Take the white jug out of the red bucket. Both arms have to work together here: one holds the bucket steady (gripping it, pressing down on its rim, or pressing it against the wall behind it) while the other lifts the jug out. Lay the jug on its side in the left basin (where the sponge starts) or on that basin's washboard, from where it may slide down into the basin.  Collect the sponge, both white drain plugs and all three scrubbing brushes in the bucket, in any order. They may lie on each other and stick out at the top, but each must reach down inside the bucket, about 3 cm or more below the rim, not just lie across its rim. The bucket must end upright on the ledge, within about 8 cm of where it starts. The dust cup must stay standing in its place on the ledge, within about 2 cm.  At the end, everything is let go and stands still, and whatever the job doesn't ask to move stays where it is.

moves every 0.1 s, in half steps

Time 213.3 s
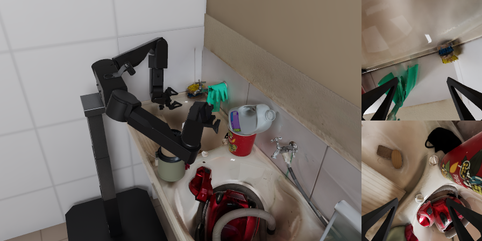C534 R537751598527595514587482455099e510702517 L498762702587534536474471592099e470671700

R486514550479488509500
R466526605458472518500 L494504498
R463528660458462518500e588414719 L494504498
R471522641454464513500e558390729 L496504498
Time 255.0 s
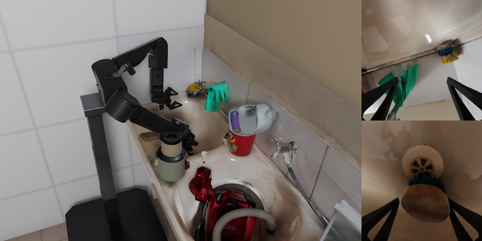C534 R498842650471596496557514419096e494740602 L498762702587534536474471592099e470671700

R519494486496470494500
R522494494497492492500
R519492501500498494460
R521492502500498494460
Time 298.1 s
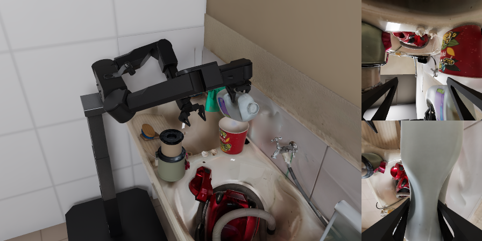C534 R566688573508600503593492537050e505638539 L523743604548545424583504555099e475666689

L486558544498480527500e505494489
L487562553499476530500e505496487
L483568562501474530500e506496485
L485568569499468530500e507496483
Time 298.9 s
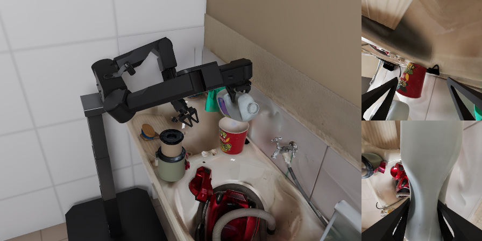C534 R566688573508600503593492537050e505638539 L521767638562563453534532588099e476664685

L485552628512450518500e504496484
L482544635514448514500e503496486
L478534640515448510500e503498486
L472524642517450507500e503498486
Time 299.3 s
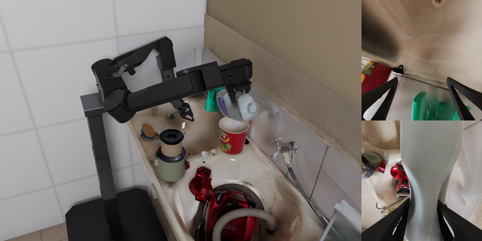C534 R566688573508600503593492537050e505638539 L518775668569571486493525596099e476664683

L470514643519450506500e503498486
L466506642520450504500e503498486
L465494635522454500500e505498489
L461488627524458499500e504498491
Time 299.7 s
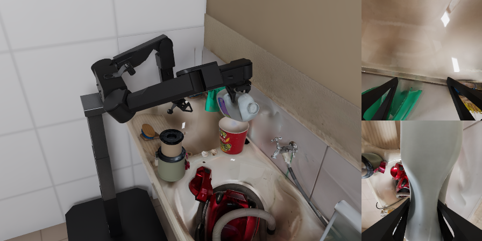C534 R566688573508600503593492537050e505638539 L512775698567570522457512590099e477663682

L460482613522462498500e504500491
L462480599519466497500e504500491
L466478583517472496500e503500493
L471480566516478498500e503498493
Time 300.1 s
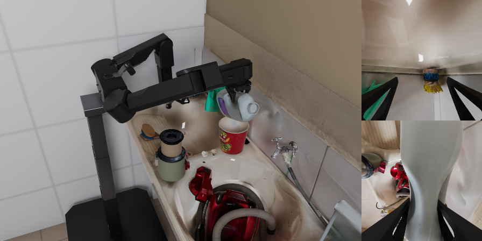C534 R566688573508600503593492537050e505638539 L505770718561564547437503578099e477663681

L477484545511484500500e503498493
L487490523506490500500e503498493
L493494508e502500494
hold
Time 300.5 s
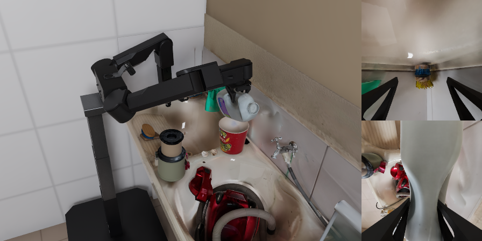C534 R566688573508600503593492537050e505638539 L503768723559561553433501574099e477663681

hold
hold
hold
hold
hold
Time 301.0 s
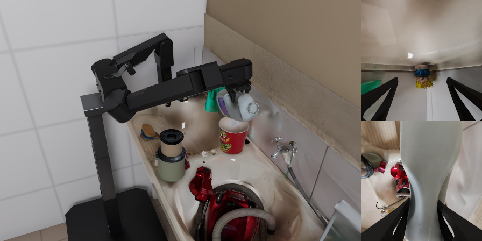C534 R566688573508600503593492537050e504638537 L503768722558561553433500574099e477663680

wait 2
R452514513506500491490
R405526526511500483490
R356536547520486487490
R347532557513486477490
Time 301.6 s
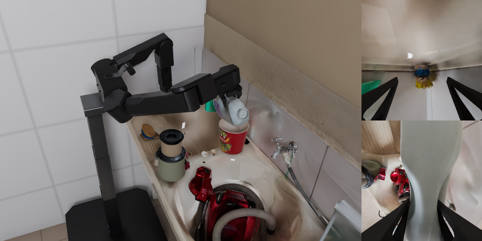C534 R555694574516598508595482527050e500644518 L503768723558561553433500574099e477663680

R351540580514480482490
R363554587512476487490e484516461
R384574589507472499490e512516503
R412582585503476503490
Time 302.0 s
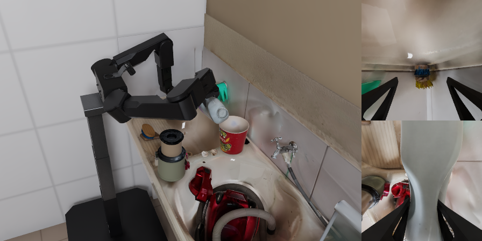C534 R535704590522596519590472533050e498647512 L503768723558561553433500574099e477663680

R429590585504480506490
R426588591504476506490
R428586592502476505490
R434586588500480504490
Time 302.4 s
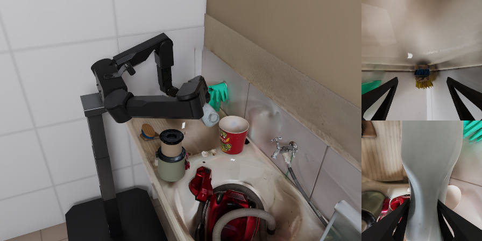C534 R525721607518595525587473540050e507653523 L503768723558561553433500574099e477663680

R447590588499484502490
R458592587498484499490e555552598
R475596587493488497490e551560607
R490598589491494494490
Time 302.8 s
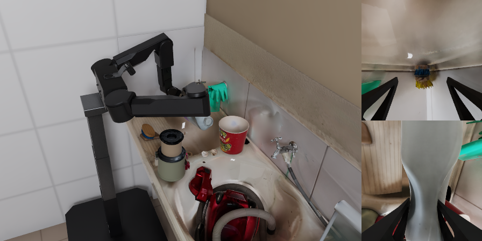C534 R520740624519595524583471547050e517662542 L503768723558561553433500574099e477663680

R504594590492496493490
R507598585492496493490
R509602579491498490490
R505602578490500492490
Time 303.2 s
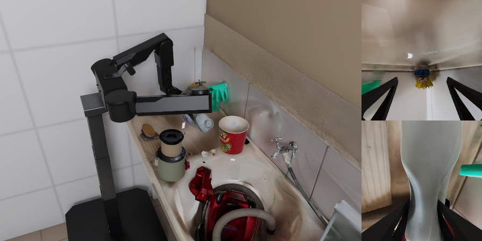C534 R522758641526595520581468550050e521674564 L503768723558561553433500574099e477663680

R497594570494498493490
R496588563496498494490e495578576
R489584547496498494490e494580558
R484584545499498497490
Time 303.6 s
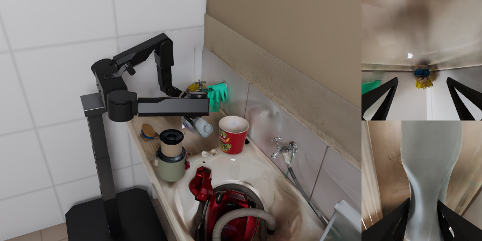C534 R522776651530594516579466552050e521688579 L503768723558561553433500574099e477663680

R479576547502496496490
R481574546500496494490
R478580539497496497490
R478582539498496495490e474578543
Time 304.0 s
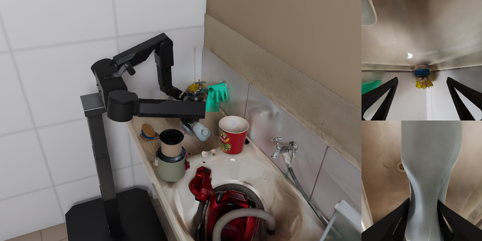C534 R520790660534592518575462553050e517698589 L503768723558561553433500574099e477663680

R487550527e482556523
R487522512
R498494510
R499490513
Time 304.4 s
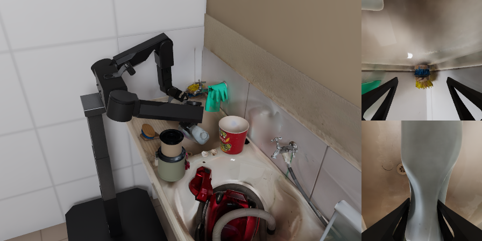C534 R518796660534593516575463554050e516705591 L503768723558561553433500574099e477663680

R497490512
R498492510
R499492508
R500494506
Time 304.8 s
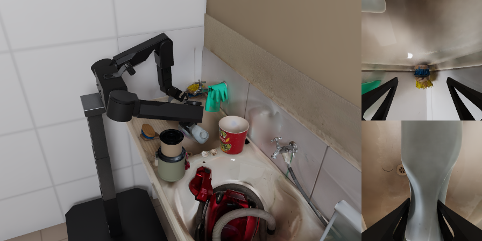C534 R518795661534592517575462554050e515705591 L503768723558561553433500574099e477663680

R500496504
hold
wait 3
R500506500
R500512500
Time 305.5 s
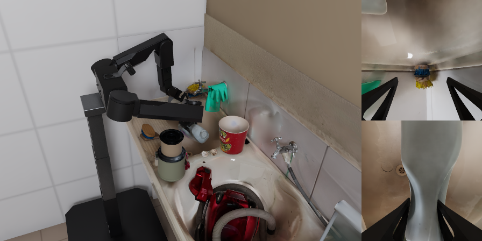C534 R518795662534592518575462554050e515705592 L503768723558561553433500574099e477663680

R500514500
R497520497
R495526496e496528494
R496524494e497530492
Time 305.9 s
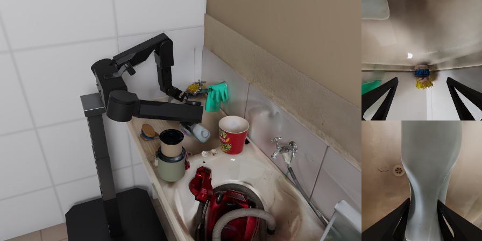C534 R520795663536591519574460554050e515705592 L503768723558561553433500574099e477663680

R488532493498502506490
R491532490
R494528493
R490530494
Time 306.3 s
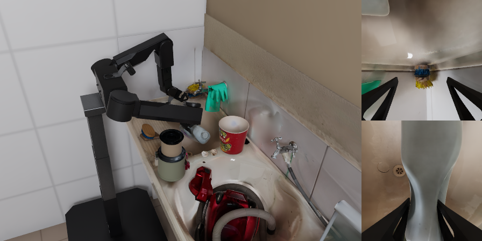C534 R520798663535592518575461554050e515708592 L503768723558561553433500574099e477663680

R487532495
R488530493
R490530494
R490532492e493530495
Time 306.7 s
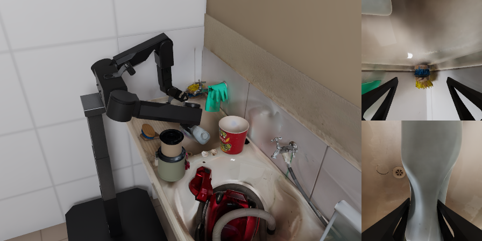C534 R520800664536592518574460554050e514709593 L503768723558561553433500574099e477663680

R489532491e494530493
R484534491500502506490
R492530493
R494526493
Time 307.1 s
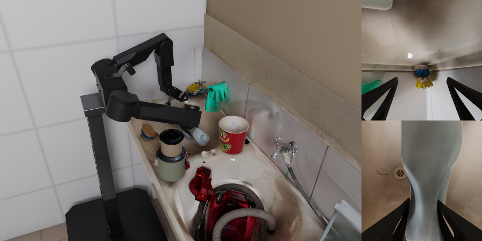C534 R519803664534592518575461554050e513712593 L503768723558561553433500574099e477663680

R500500500500500500490
R500500500
R496504498
R497506497
R497506497
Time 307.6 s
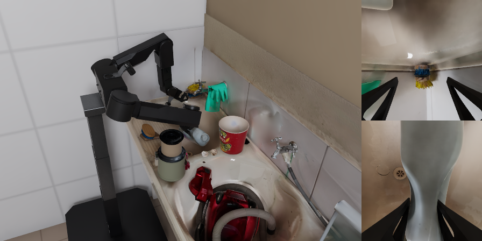C534 R519803664534592519575461554050e513712593 L503768723558561553433500574099e477663680

R497506497500500500540
R497504497500500500540
R497506497499500502537
R495506496499500502516
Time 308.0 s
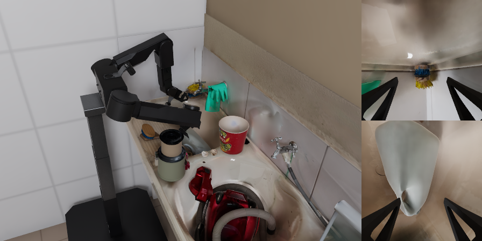C534 R520803664535592519575461554090e513712593 L503768723558561553433500574099e477663680

R497506497
R497506497
R497504497
R499504497
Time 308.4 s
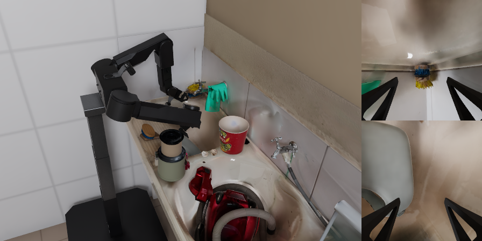C534 R520803664535592519575461554092e513712592 L503768723558561553433500574099e477663680

R482486491497500503500
R467468485496500505500
R450454490500496506500
R461444489500498504500
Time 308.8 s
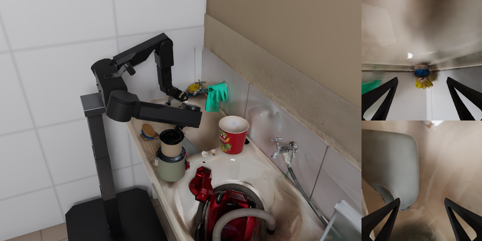C534 R512798662532593516576465555092e514711590 L503768723558561553433500574099e477663680

R463430480496502509500
R455418473491506511500
R451400467490510513500
R443392464488512519500
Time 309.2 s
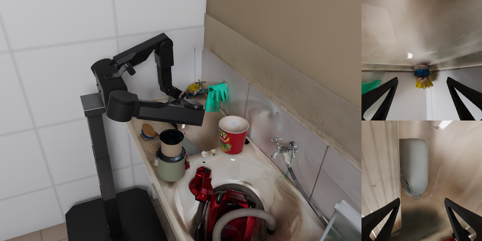C534 R502783654522597504584479550092e517704586 L503768723558561553433500574099e477663680

R433404464487508521500
R422418468487506521500e507434503
R400444470482500527500e499442523
R398456469479492524500
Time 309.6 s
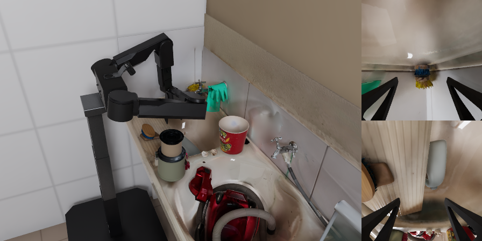C534 R487769647503599490590502544092e519695585 L503768723558561553433500574099e477663680

R379472474481492531500
R369476471481492536500e487490542
R369478471479494535505e484486550
R382476467479490526505
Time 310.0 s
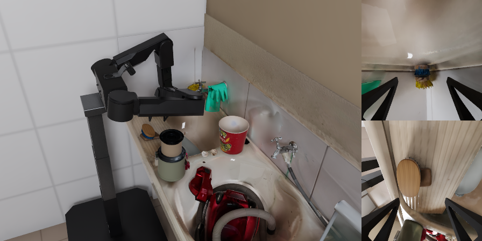C534 R461764641478594475585531543095e517695592 L503768723558561553433500574099e477663680

R431484483490492515500
R477496493498494506500e495494511
R494500498e498492504
hold
